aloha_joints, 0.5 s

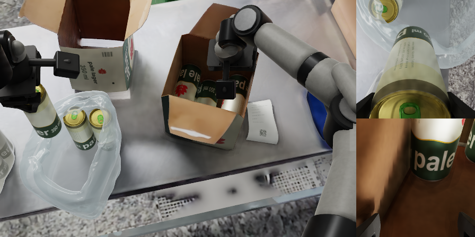R joints -74 32 -70 -64 -39 -39 -74, 538 -229 194, 13 -36 -92, 39 87 -29, 63. L joints -106 48 -91 -83 23 16 -79, 459 227 358, -1 1 -100, -100 9 1, 56. Camera -8 40 1100, 43 -10 -90, -22 -98 0
[-1.852, 0.844, -1.595, -1.440, 0.394, 0.283, -1.387, 0.62, -1.290, 0.553, -1.227, -1.121, -0.677, -0.676, -1.285, 0.70]

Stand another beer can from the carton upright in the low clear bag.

[-1.846, 0.845, -1.608, -1.468, 0.398, 0.301, -1.341, 0.50, -1.218, 0.510, -1.223, -1.072, -0.758, -0.661, -1.234, 0.69]
